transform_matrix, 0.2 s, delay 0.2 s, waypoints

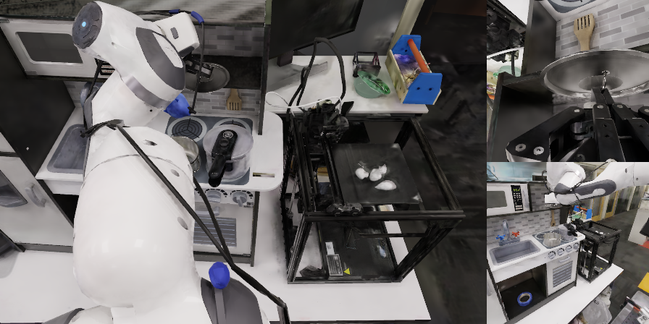R 776 63 769, 65 -37 -67, 51 86 1, 3. Camera 94 -45 1249, 64 1 -77, 3 -100 1
matrix: -0.567 0.511 0.646 0.776 0.350 0.860 -0.372 0.063 -0.746 0.015 -0.666 0.769; gripper: 0.003

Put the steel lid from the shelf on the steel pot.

matrix: -0.577 0.519 0.631 0.714 0.350 0.855 -0.383 0.091 -0.738 0.000 -0.674 0.784; gripper: 0.000
